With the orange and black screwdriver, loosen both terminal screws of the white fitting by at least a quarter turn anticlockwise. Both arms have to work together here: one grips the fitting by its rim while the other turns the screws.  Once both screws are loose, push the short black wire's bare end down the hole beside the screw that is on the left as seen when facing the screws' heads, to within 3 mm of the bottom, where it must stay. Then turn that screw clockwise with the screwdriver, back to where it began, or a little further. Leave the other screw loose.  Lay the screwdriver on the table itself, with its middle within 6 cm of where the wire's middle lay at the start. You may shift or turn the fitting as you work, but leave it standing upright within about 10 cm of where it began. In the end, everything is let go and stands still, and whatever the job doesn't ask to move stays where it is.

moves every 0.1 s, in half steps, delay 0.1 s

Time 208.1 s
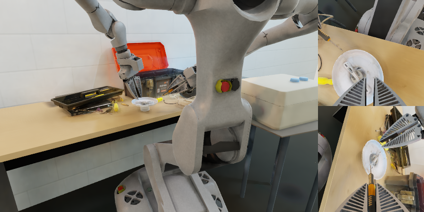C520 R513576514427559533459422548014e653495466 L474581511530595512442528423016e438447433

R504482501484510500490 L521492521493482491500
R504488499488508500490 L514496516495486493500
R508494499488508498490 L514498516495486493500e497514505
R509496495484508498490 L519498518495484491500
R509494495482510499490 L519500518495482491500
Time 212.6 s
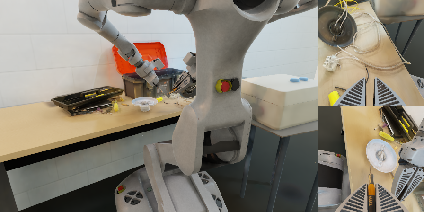C520 R519573509435573520472453584014e650476474 L513589540564573525534502406016e448475450

L505504505498496498500
L503504506
L503502506500498498500
L505502503500498498500
L505500505
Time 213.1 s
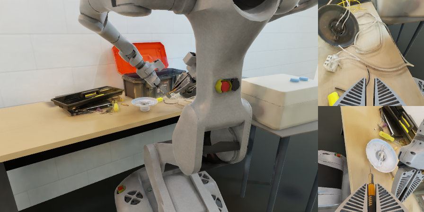C520 R519573510435573520472452583014e649475474 L514590541564572526537501407016e449476450

L505500505500498498500
L503500508500496498500
L503500506
L503500506
L503502506498498498500
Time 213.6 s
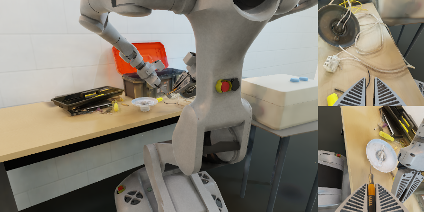C520 R519573510435573520472452583014e649475474 L514591542564572527538501407016e449477450

L505502505
L505502503498496498500
L505502503
L503502504
L501500504
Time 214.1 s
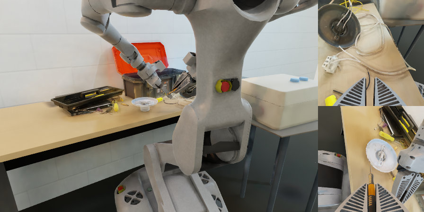C520 R519573510435573520472452583014e649475474 L516591542565571527539499408016e450478451

L499498504
L499498504
L499498504
L499498504
hold
hold
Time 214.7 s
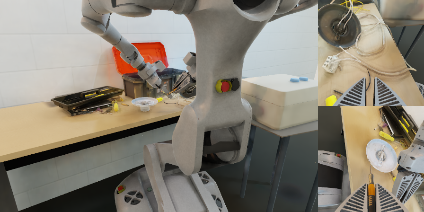C520 R519573510435573520472452583014e649475474 L516591543565571527540499408016e450478451

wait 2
L505508503
L511514505
L512514502
L512512502500500500496
L510512503
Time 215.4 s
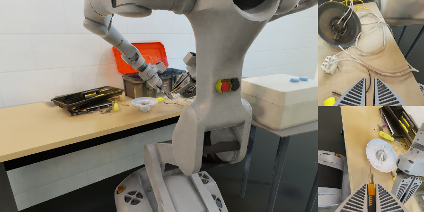C520 R519573510435573520472452583014e649475474 L517594544564572527540499408015e452480452

L510512503
L510512503
L508510503
L508508503
L508508503
